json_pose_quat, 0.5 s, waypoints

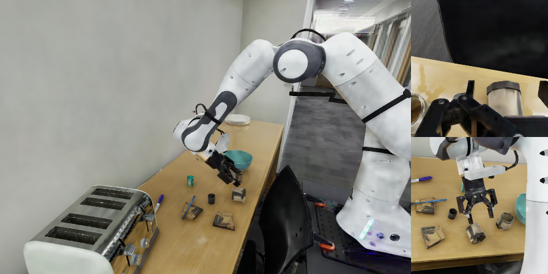R 438 -80 104, -74 -24 -63, -25 96 -8, 80. Camera 240 706 607, 39 -85 -37, -90 -43 2
{"arm": {"position": [0.438, -0.080, 0.104], "rotation": [0.423, 0.099, -0.896, 0.089], "gripper": 0.080}}

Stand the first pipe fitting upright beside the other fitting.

{"arm": {"position": [0.442, -0.071, 0.043], "rotation": [0.411, 0.096, -0.903, 0.084]}}
